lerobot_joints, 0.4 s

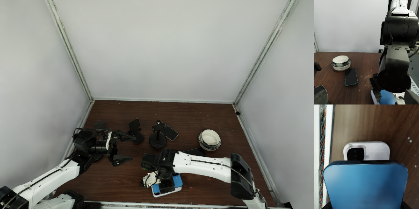R joints 74 126 107 -72 -1 -31, 117 7 80, -1 -1 -100, 97 26 -1, 71. L joints -22 62 27 34 67 0, 194 155 269, 1 -100 -1, -100 -1 2, 88. Camera -124 49 876, 69 0 -72, 3 -100 2
{"right_j1.pos": 73.6, "right_j2.pos": 125.9, "right_j3.pos": 107.2, "right_j4.pos": -72.0, "right_j5.pos": -0.6, "right_j6.pos": -31.5, "right_grip.pos": 80, "left_j1.pos": -21.7, "left_j2.pos": 61.6, "left_j3.pos": 26.9, "left_j4.pos": 34.2, "left_j5.pos": 67.4, "left_j6.pos": -0.4, "left_grip.pos": 99}

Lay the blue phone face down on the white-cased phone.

{"right_j1.pos": 73.3, "right_j2.pos": 128.3, "right_j3.pos": 99.0, "right_j4.pos": -61.7, "right_j5.pos": -0.8, "right_j6.pos": -31.9, "right_grip.pos": 64, "left_j1.pos": -21.7, "left_j2.pos": 61.6, "left_j3.pos": 26.9, "left_j4.pos": 34.2, "left_j5.pos": 67.4, "left_j6.pos": -0.4, "left_grip.pos": 100}
